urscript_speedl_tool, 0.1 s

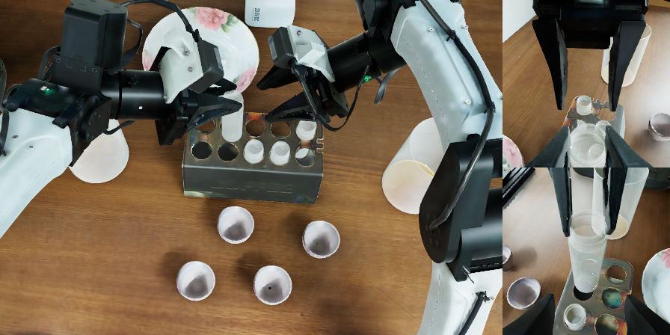R 54 646 363, -83 53 -18, -20 1 98, 45. L -2 620 350, 89 40 20, 23 -1 -97, 22. Camera 856, 4 92 38, 100 -4 0

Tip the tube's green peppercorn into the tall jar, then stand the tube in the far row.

speedl(in_tool([0.005, 0.002, -0.006, 0.00, 0.00, 0.00]), a=5) # right
rq_move(136) # right
speedl(in_tool([0.002, 0.005, 0.001, 0.00, 0.00, 0.00]), a=5) # left
rq_move(209) # left
